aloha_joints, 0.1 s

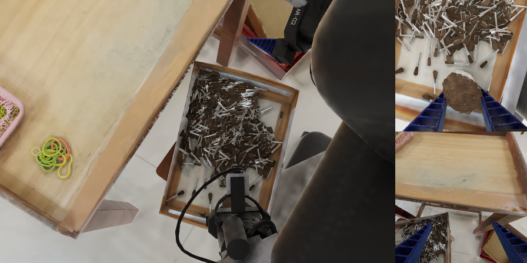R joints 49 -21 14 -142 -6 31 -88, 234 -223 88, 79 11 -60, 15 -99 1, 103. L joints 22 20 -39 -98 6 42 115, 93 81 -154, 21 -33 -92, -84 -54 1, 49. Camera 158 128 901, 8 -14 -99, -86 -51 0
[0.378, 0.350, -0.686, -1.716, 0.099, 0.731, 2.005, 0.48, 0.850, -0.363, 0.242, -2.482, -0.105, 0.534, -1.538, 1.00]

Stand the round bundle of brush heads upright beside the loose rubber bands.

[0.397, 0.363, -0.684, -1.783, 0.094, 0.774, 2.000, 0.07, 0.850, -0.363, 0.242, -2.482, -0.105, 0.534, -1.538, 1.00]
